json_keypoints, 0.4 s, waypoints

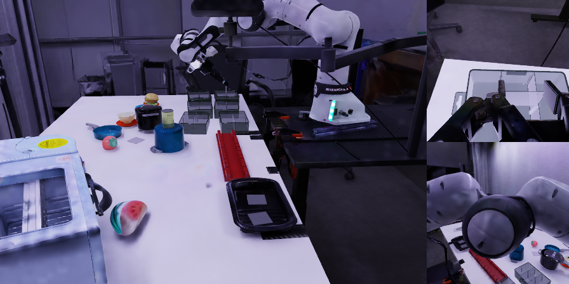R 349 -546 101, -77 -5 -64, -9 100 3, 49. Camera 500 1313 534, -4 -92 -38, -100 5 0
{"arm": {"points": [441.3, -539.5, 178.0, 352.6, -580.4, 100.1, 346.2, -511.4, 102.2]}}

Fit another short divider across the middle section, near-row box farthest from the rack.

{"arm": {"points": [442.7, -540.4, 169.4, 353.6, -574.9, 91.8, 347.9, -520.2, 93.4]}}
